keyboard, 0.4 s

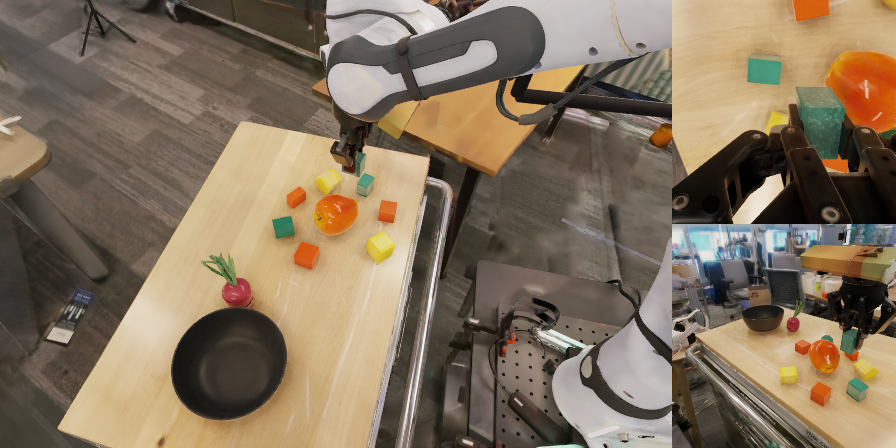R 31 605 580, 1 100 0, -43 0 -90, 27. Camera 722, 0 81 59, 100 0 0

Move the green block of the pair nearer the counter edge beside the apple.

> a5 f3 s47 e2 x27
